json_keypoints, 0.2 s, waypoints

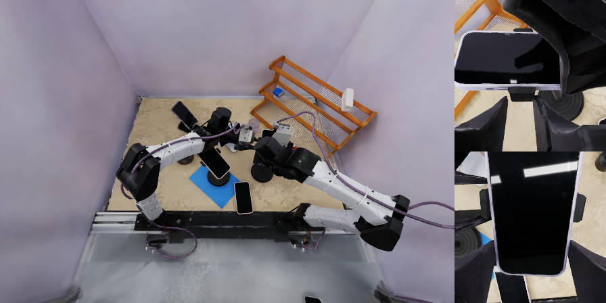R 226 -154 214, 75 -6 -66, -15 -99 -8, 75. L 277 -112 215, -13 -96 -26, -93 21 -31, 26. Camera -108 12 855, 48 0 -88, 0 -100 1
{"right": {"points": [136.6, -147.1, 293.2, 233.2, -107.0, 217.5, 219.2, -200.7, 209.8]}, "left": {"points": [292.9, 2.9, 245.9, 255.7, -107.2, 208.3, 298.3, -116.9, 222.3]}}

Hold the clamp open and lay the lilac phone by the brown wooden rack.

{"right": {"points": [127.9, -181.5, 297.5, 220.2, -141.7, 226.6, 216.1, -194.0, 212.7]}, "left": {"points": [289.7, 17.4, 247.6, 265.0, -95.6, 214.4, 283.7, -99.7, 220.1]}}
